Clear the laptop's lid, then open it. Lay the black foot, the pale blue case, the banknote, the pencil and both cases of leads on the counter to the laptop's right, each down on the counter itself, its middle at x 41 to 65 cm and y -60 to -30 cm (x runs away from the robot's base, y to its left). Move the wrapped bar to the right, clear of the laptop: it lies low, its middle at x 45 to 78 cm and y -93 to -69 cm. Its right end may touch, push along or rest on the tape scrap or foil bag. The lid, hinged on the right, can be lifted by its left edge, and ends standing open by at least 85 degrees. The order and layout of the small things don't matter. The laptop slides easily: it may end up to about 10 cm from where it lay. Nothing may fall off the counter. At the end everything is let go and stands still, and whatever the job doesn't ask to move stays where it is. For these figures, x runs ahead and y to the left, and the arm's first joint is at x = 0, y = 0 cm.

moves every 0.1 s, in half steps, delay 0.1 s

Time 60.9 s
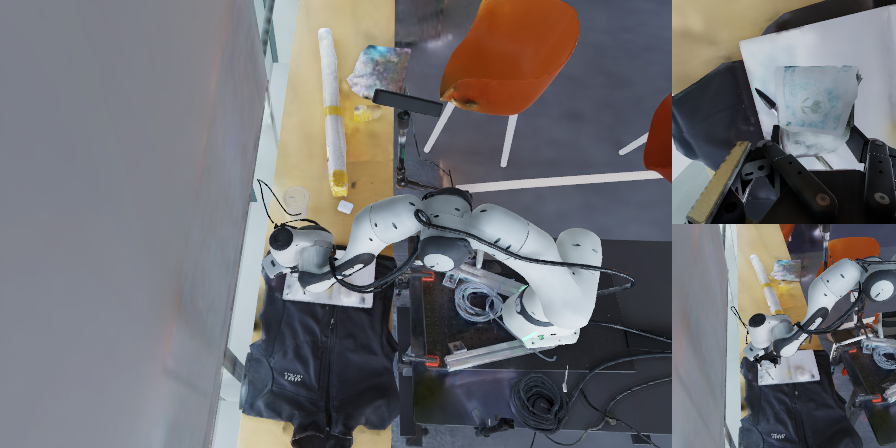C563 R472887408510599511594495466068e566758384

R531502557502510502490
R533500556503510503490
R535502556503510503490
R535504558500510502490
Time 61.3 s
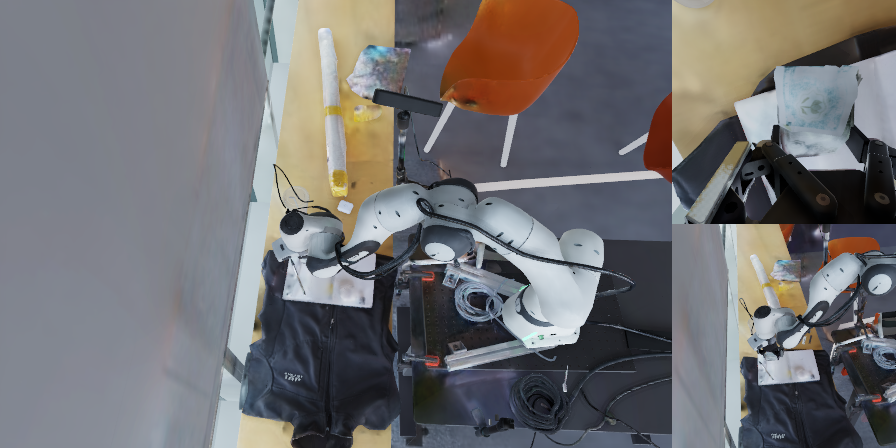C563 R479888421509599512591497458068e568756389

R531502557500510502490
R530502555500510502490
R533502556502510502490
R533504556502510502490
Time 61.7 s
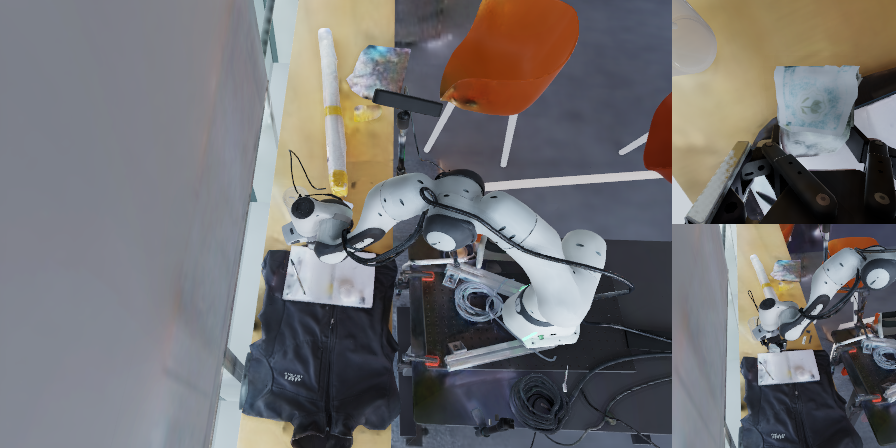C563 R486888433509599512587498451068e571754394

R530506555502510502490
R527508547500510502490
R517506531500506502490
R512514520
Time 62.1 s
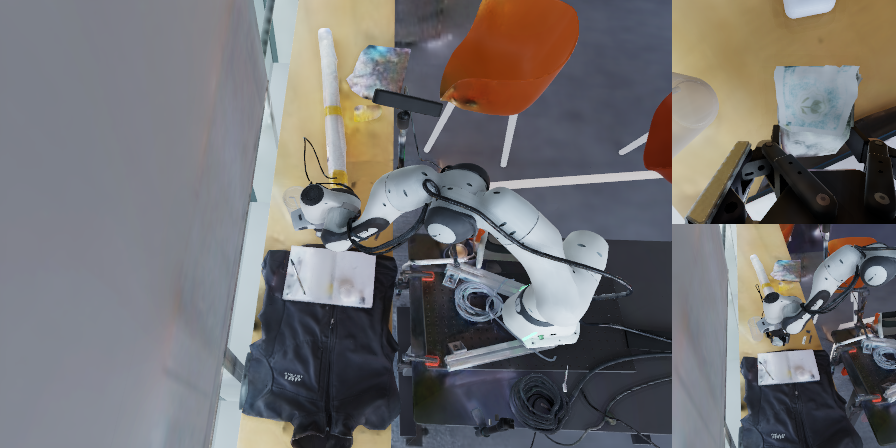C563 R491890444509599512584499446068e573755398

R511520514500502500490
R510522518500504502490
R506516517
R505510511
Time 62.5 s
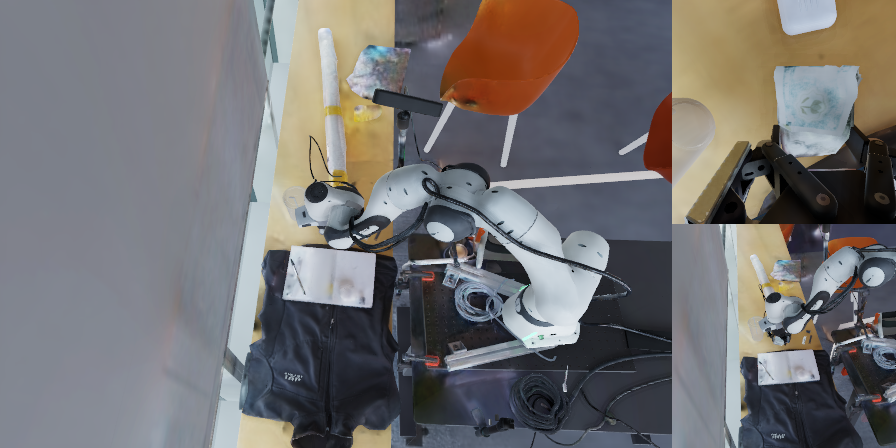C563 R494893447509599512583500444068e574757400

R503506503
R501508506e495506495
R503510505e495508495
R504512507
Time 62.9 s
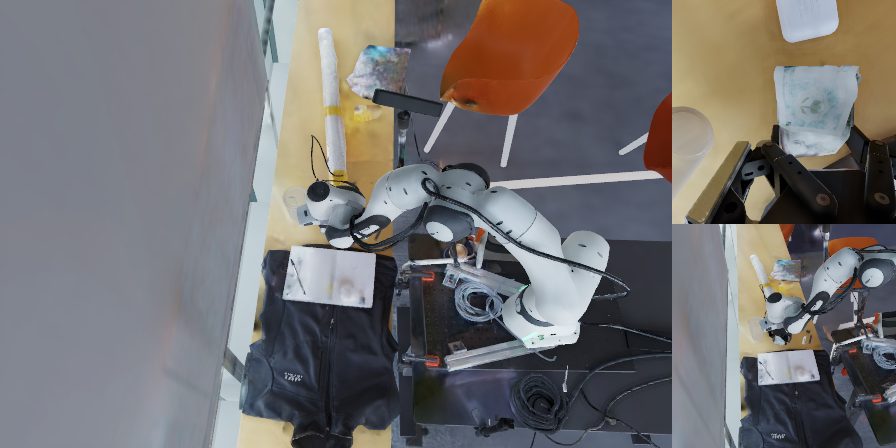C563 R495895449509599512583499444068e574758400

R503512505
R501506506500502500518
R498502500500502500518
R498498498500500500518
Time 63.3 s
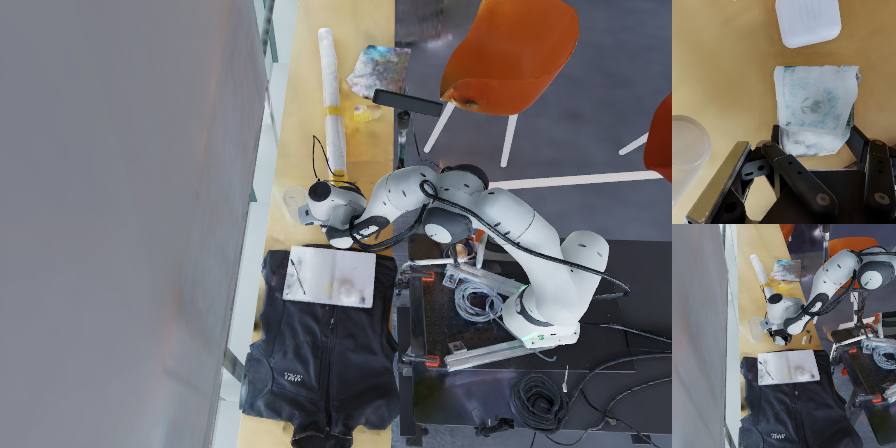C563 R495896449509599512582500443075e573759400

R500500498500500500511
hold
hold
hold
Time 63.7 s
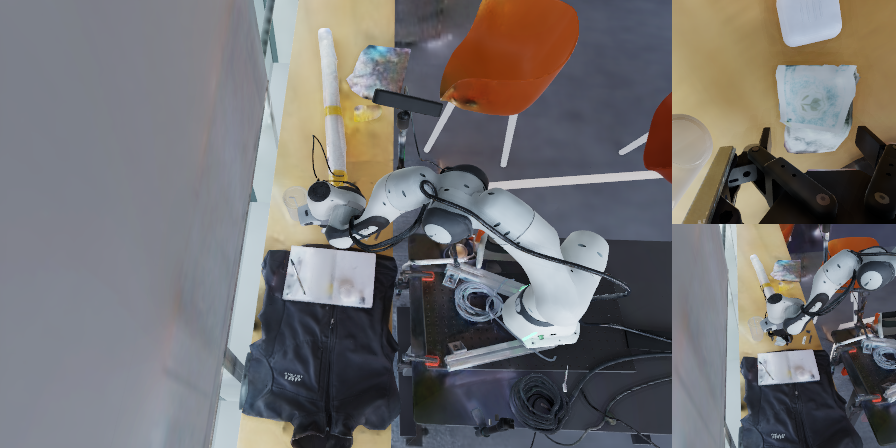C563 R495896449509599513582500443086e573758399

R493476485500498500500
R484452473502496500500
R477438460506484499500
R481444459508472498500
R480466455510468500460
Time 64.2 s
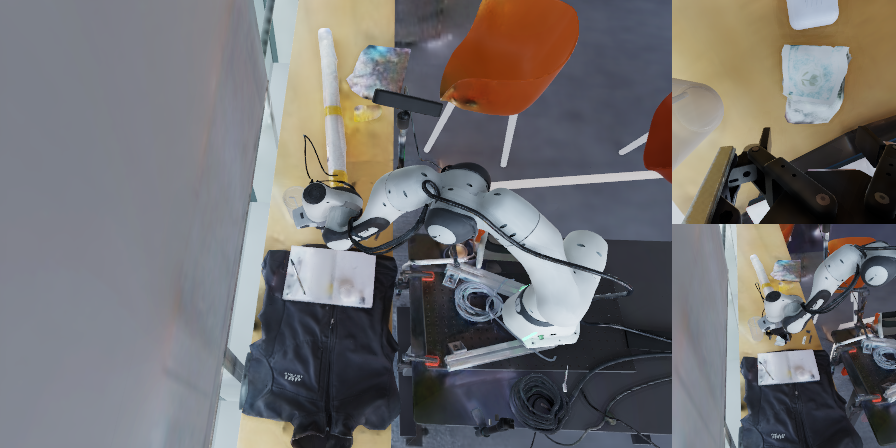C563 R491887443508598515587500451086e573752396

R477474452510468500460
R475484442510468498460
R475490440510468498460
R476494444510468500469
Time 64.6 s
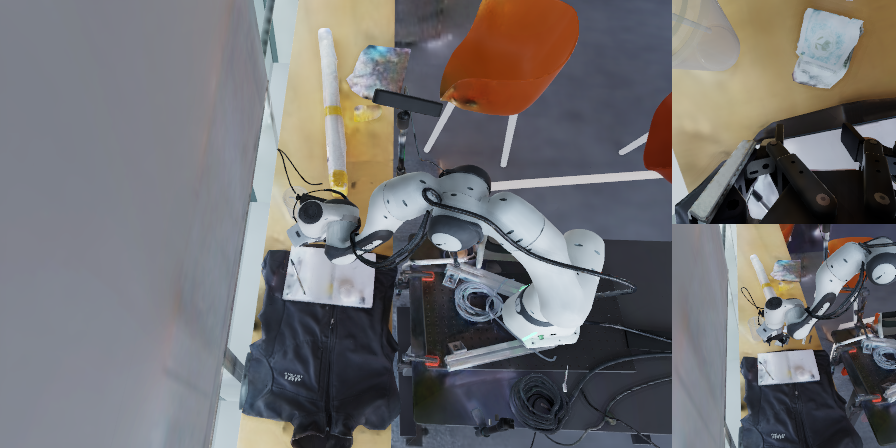C563 R485882430504597524597502476051e571746388

R474494444510468500479
R473492442510470500489
R473492442510470500500
R475494442510468500500
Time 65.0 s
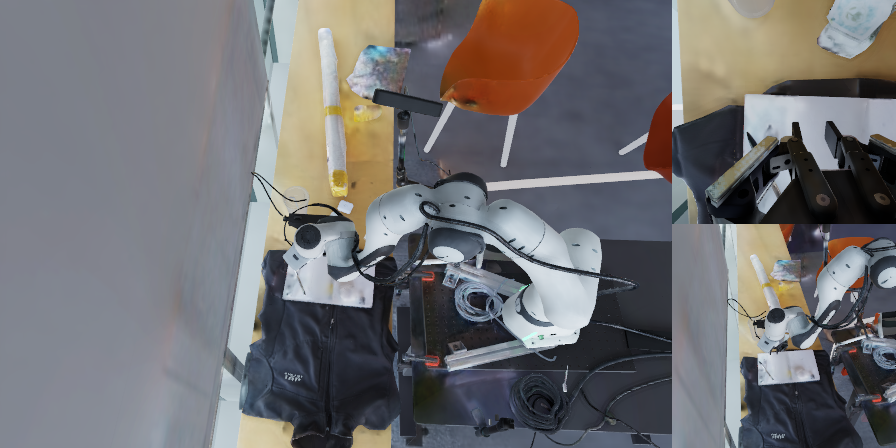C563 R479881417498595531600503500030e569744381

R475494442510468500500
R474492448508470500500
R480492457506476501500
R485494468506482501500
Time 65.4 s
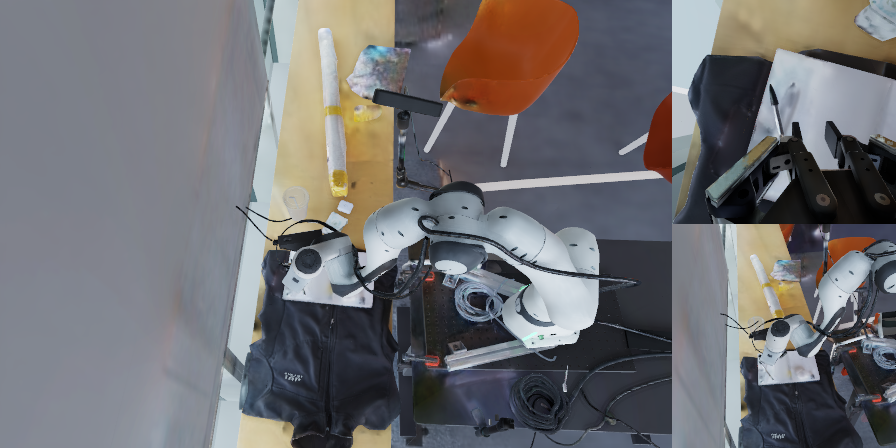C563 R473880406491593535598502521030e567744375

R492498483504490499500
R492498483504490499500
R491498486504490499500
R490498482504490501500
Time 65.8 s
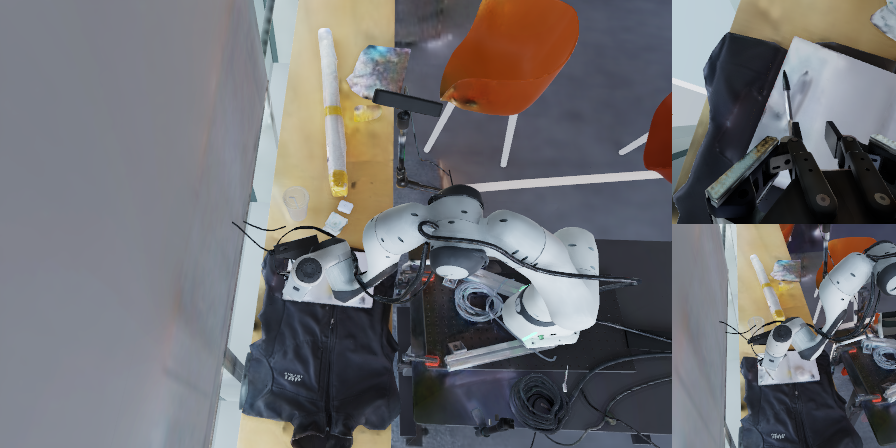C563 R472879403489593536596501528030e567743373

R491498486502492502500
R492498490502492502500
R494498491502492500500
R495500487502494500500
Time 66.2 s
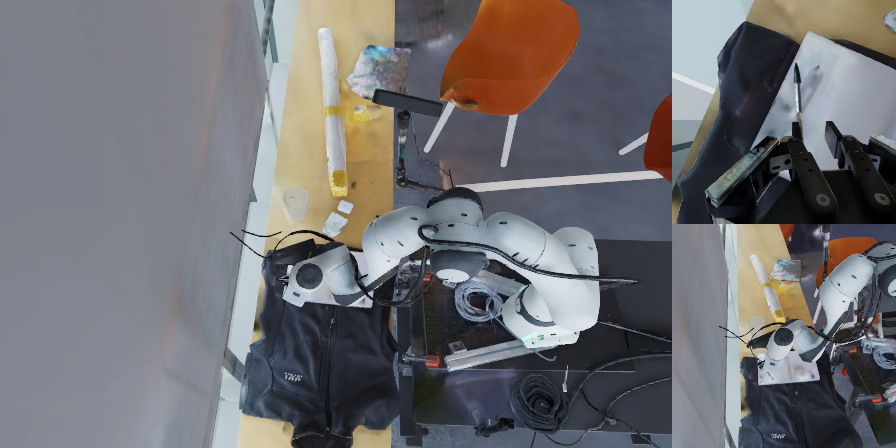C563 R470879399486592537594500534030e567743371

R495500485502494500500
R496498493
hold
hold
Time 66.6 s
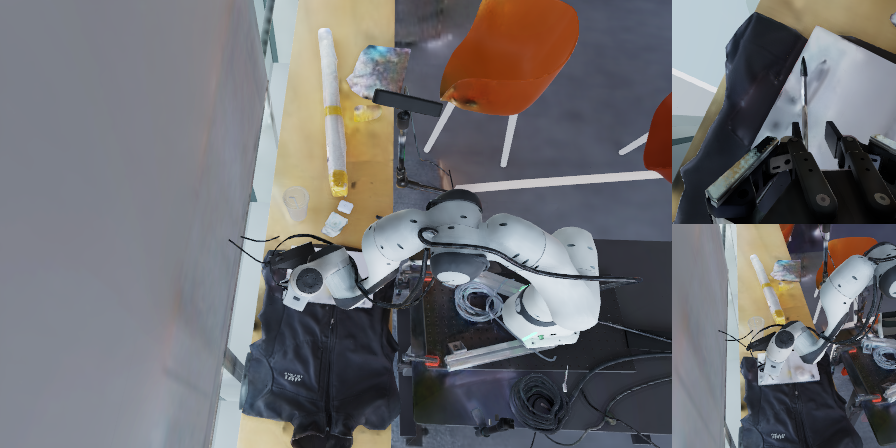C563 R470879397486592537593500537030e566743370

hold
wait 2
R491516516
R486528530
R486530530
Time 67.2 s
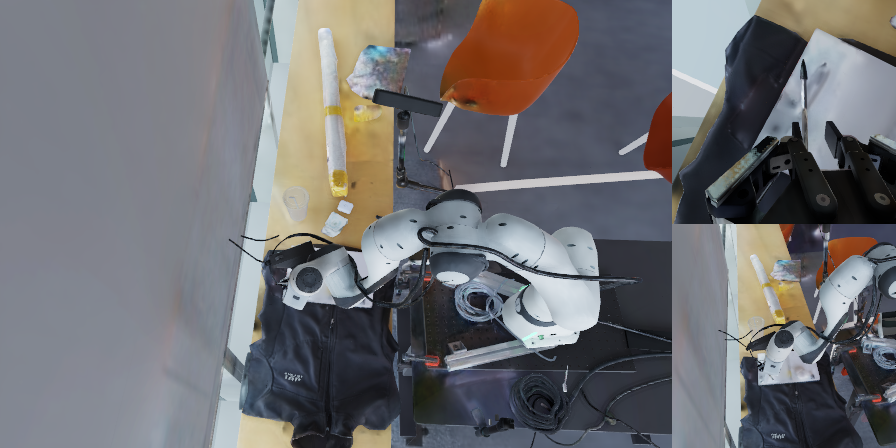C563 R468881400486591538593499537030e566745371

R488524519
R492516510
R492520512
R492520512
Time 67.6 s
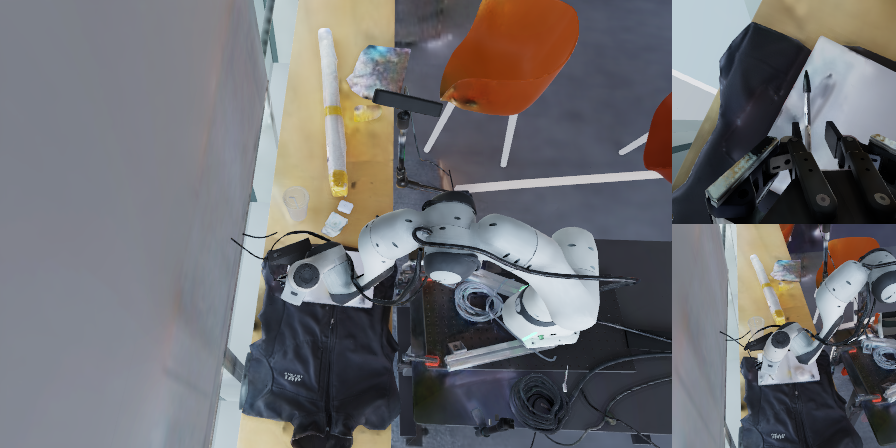C563 R467886404485591538593500537030e564751373

R492514508
R495514503
R498516502
R499518504
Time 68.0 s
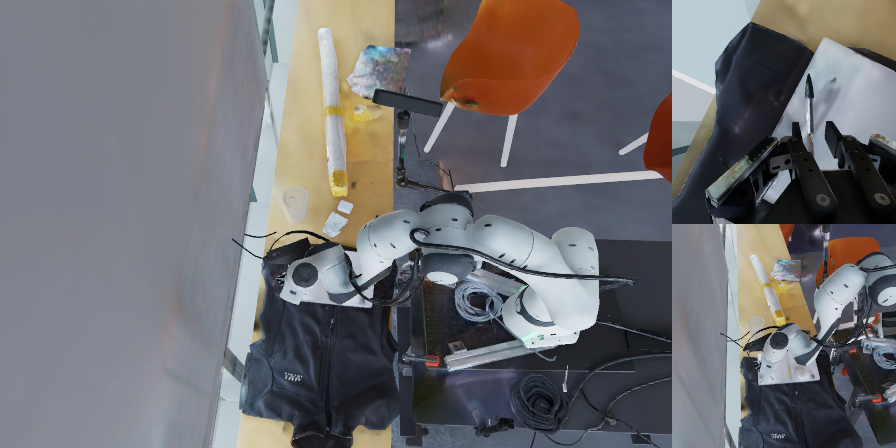C563 R466888405486591538593500537030e564754374

R497514503
R497506503500500500470
R498502500500500500470
R500502500500500500474
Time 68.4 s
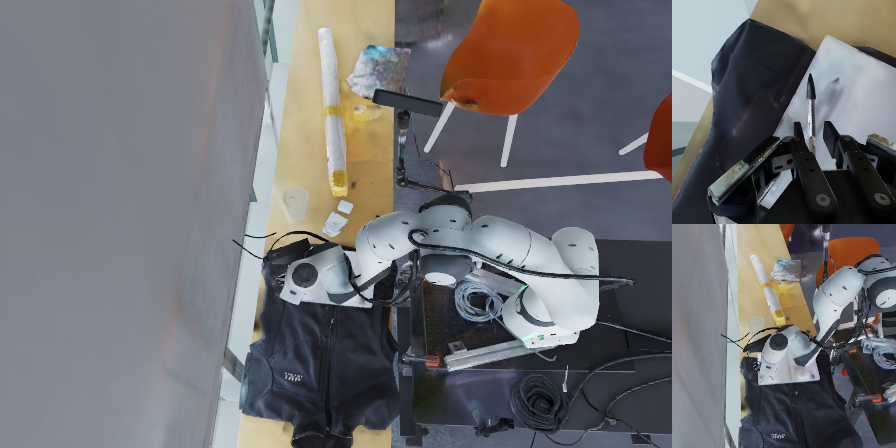C563 R466890406485591538593500537016e563755374

R502502500500500500485
R502502500500500500493
R502502500500500500493
R502502500500500500493
hold
R510478506
R515456513500504500493
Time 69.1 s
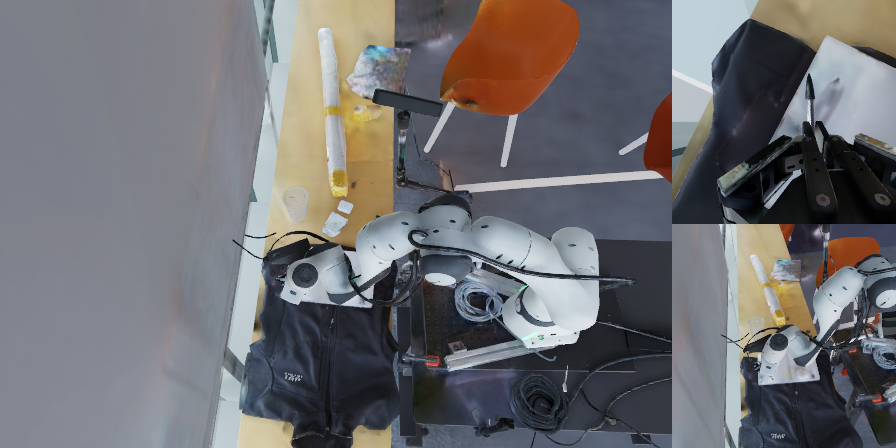C563 R466889406485591538593499537008e564754374

R531458528500512500493
R545482539500518500493
R552506542500520500493
R546502541498520502493
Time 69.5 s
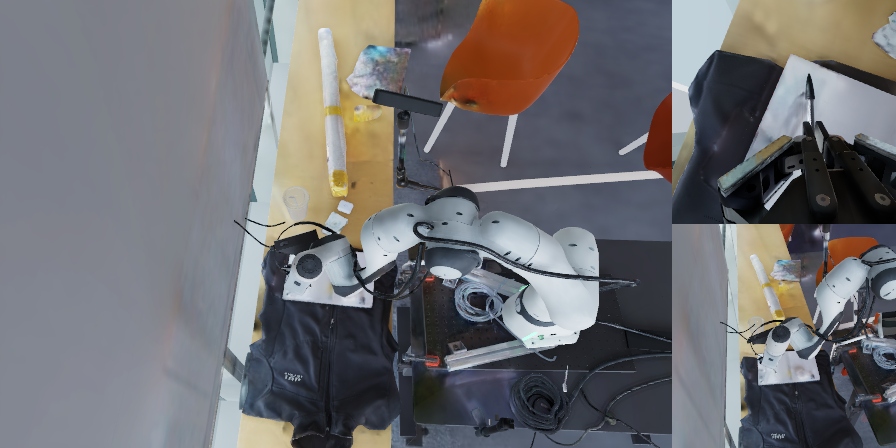C563 R475885413490591539597500525008e566747376

R544494542500520500493
R546496541500520500493
R548502541500520500493
R547500539500520500493
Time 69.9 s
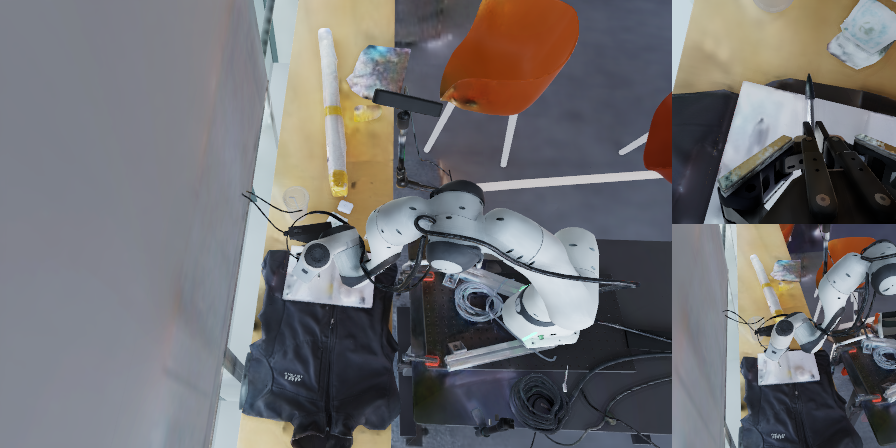C563 R485886422497591541600499510008e568745378

R546498541500520500493
R546498541500520500493
R546500541500520500493
R546500541500518500493
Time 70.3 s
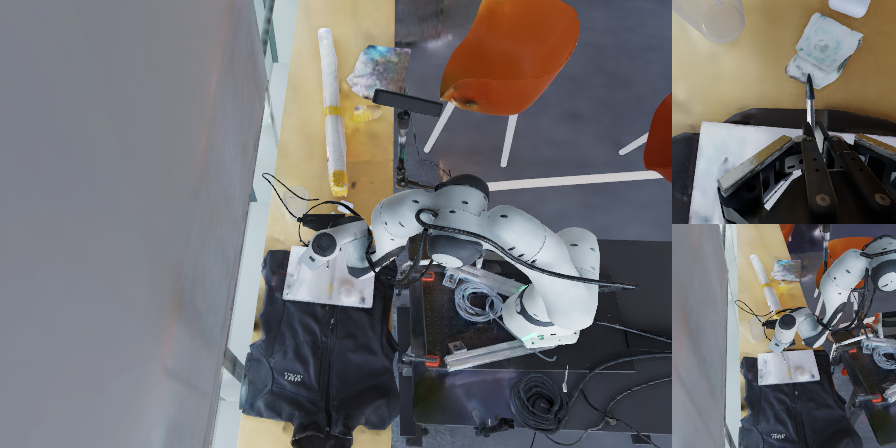C563 R495886431503591541600499494008e569743381

R546498541500518502493
R545498539498520502493
R545500539498520500493
R543500540500520500493
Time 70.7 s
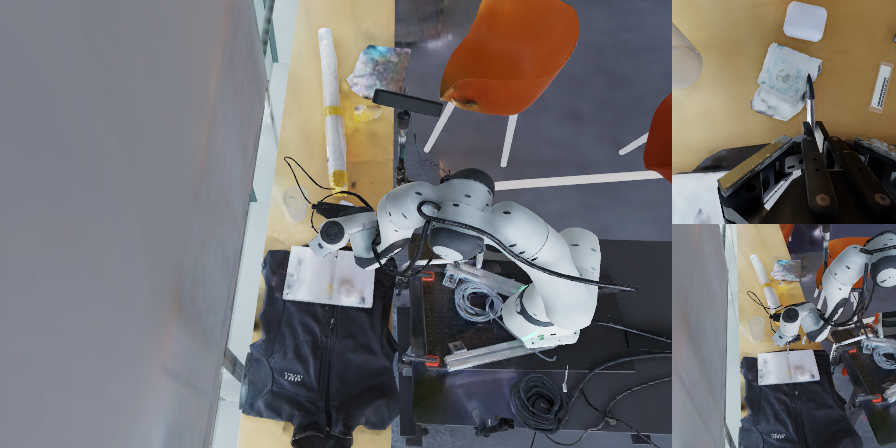C563 R505887440508592539598500479008e571741384

R546500541500520500493
R547500539500520500493
R543502540500518500493
R537506537500516500493
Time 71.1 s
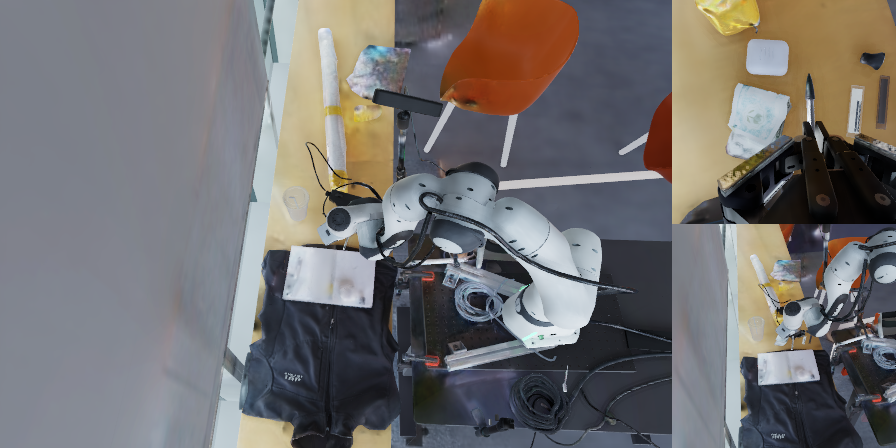C563 R516888449514591538594500465008e573741388

R521506522500512500493
R512512518500508500493
R508516517500506500493
R508518517500506500493
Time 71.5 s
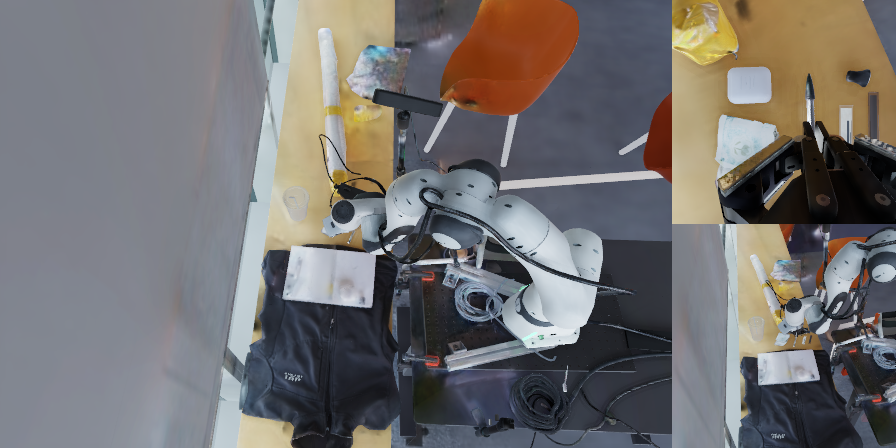C563 R520890454517591537591500458008e573742390

R503514516
R500508510500502500493
R499504506
R500506508
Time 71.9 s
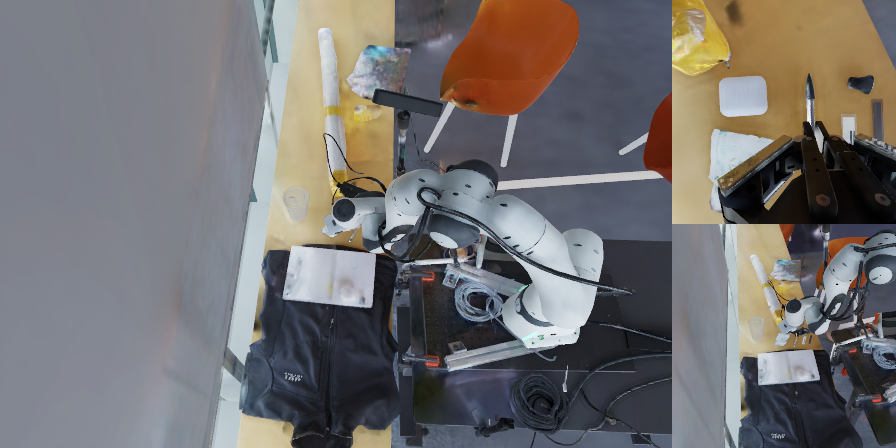C563 R521893456518591536590500456008e573745392

R500508508
R500512508
R498508509
R497502505500500502515
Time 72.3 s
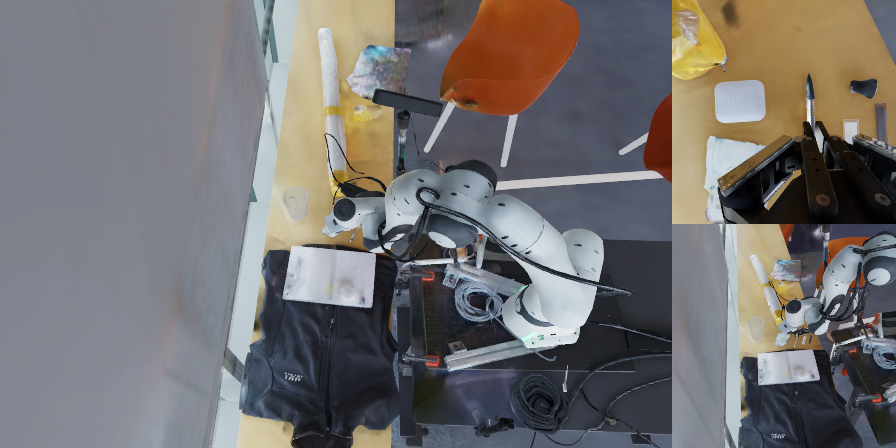C563 R522895457519591536590499456008e573746392

R497498503500500500515
R498498500500500500514
hold
R496498499
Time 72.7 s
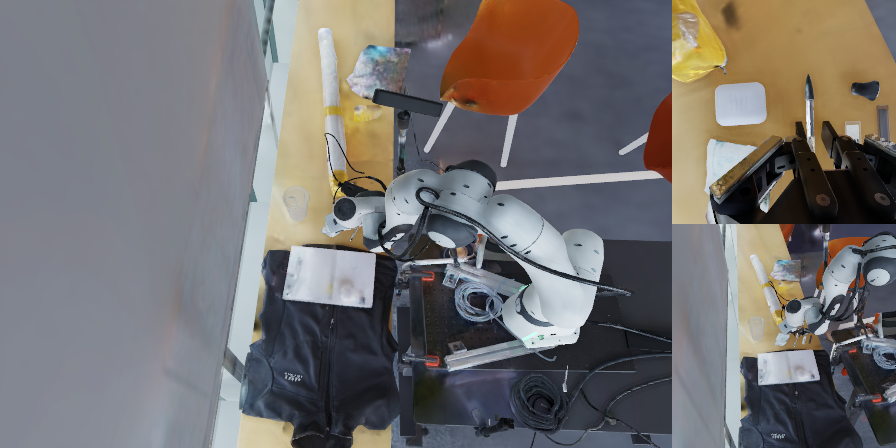C563 R522895458518591536589500455023e573747393

R496498499
hold
hold
hold
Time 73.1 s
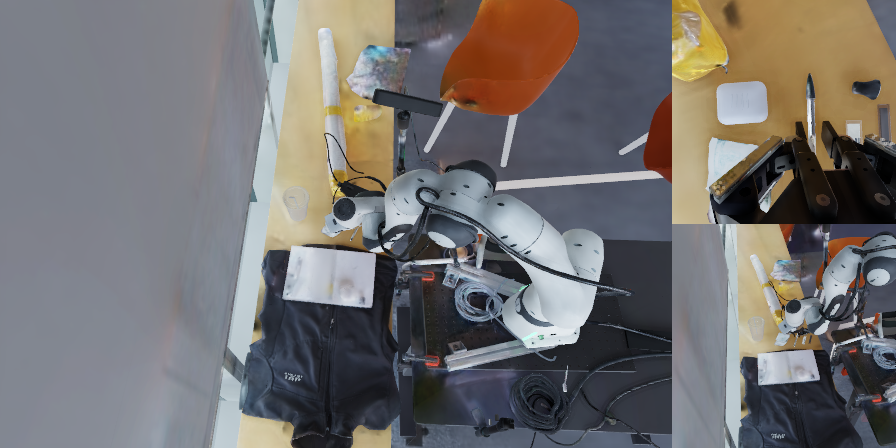C563 R522894457518591536590500455023e573745392

R493476487
R486454472500502502500
R482442457506512509500
R485452450511520514500
R484474446514520515523
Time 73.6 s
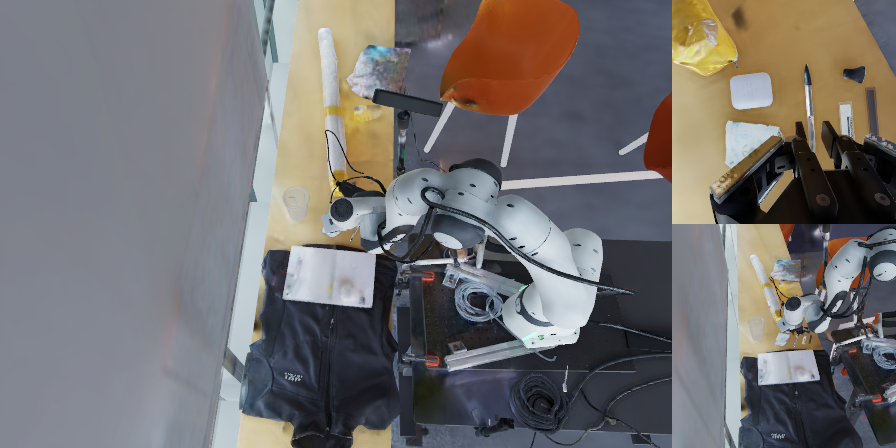C563 R518885450516591538585506448023e573739386

R480484445514520517523
R479490443514520517519
R479494443512520516509
R479496441512520516500
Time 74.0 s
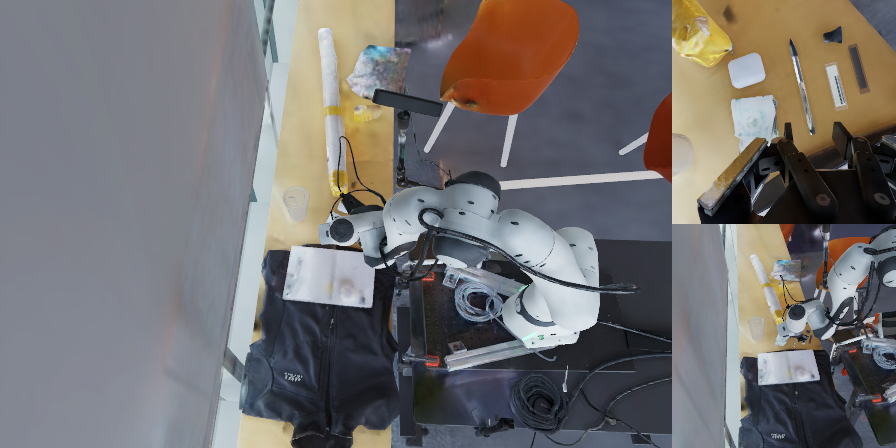C563 R513882437512589544575521437045e571736374

R477496443514522517500
R479498441514522517500
R477498440514520517500
R477498443512520518500
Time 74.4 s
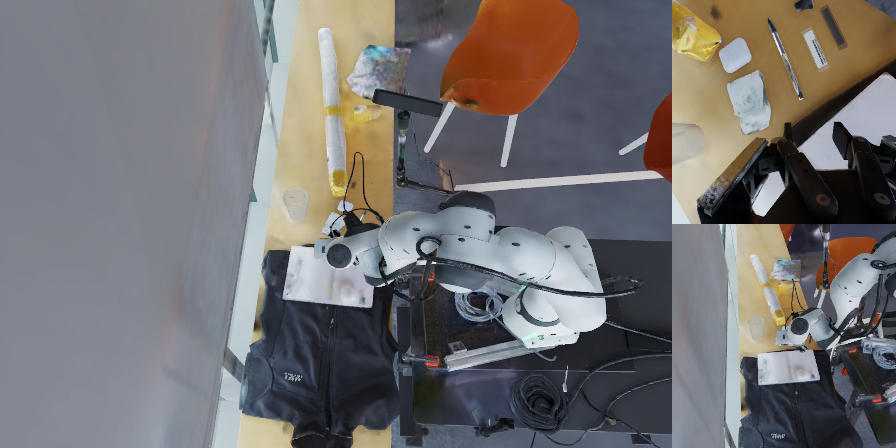C563 R508882424508586550560536429045e569737361

R478496445512520518500
R479498443514522515500
R477498442514522515500
R475498442514522515500
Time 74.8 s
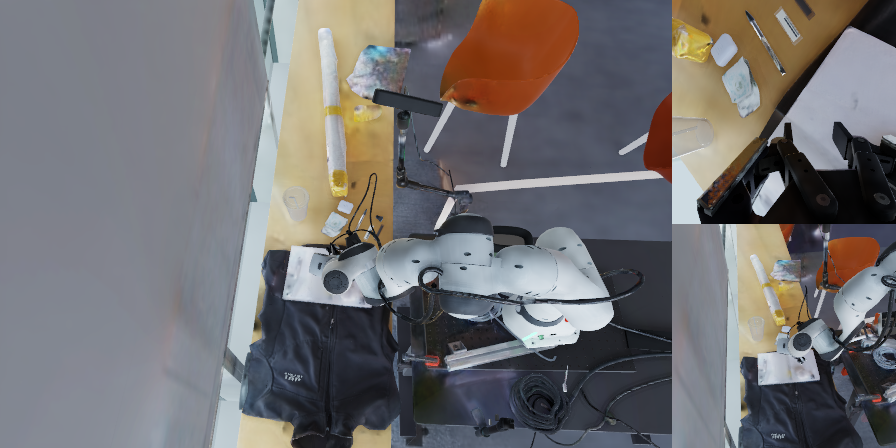C563 R503881412506582556543549424045e568739348

R476496444512520518500
R476496446514520517500
R476496444514522517500
R475498442514522515500
